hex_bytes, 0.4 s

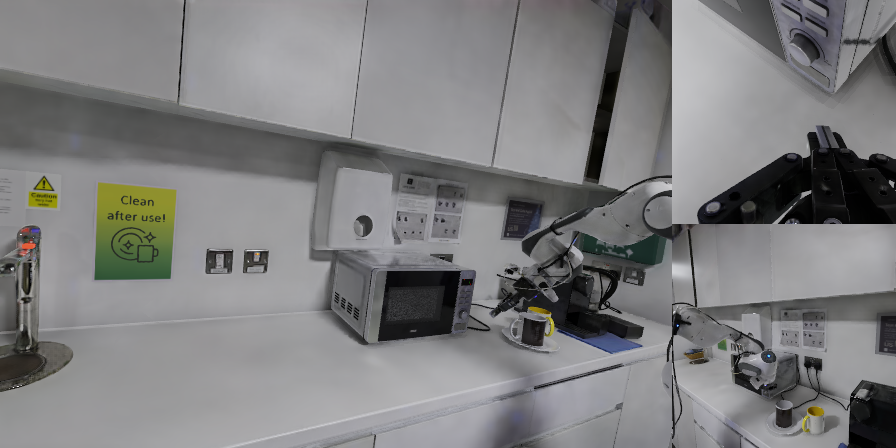R 613 370 1136, -62 77 13, 38 15 91, 0. Camera 484, 1 10 99, 99 -12 0

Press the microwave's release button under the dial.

8287B69447DA909916FFE
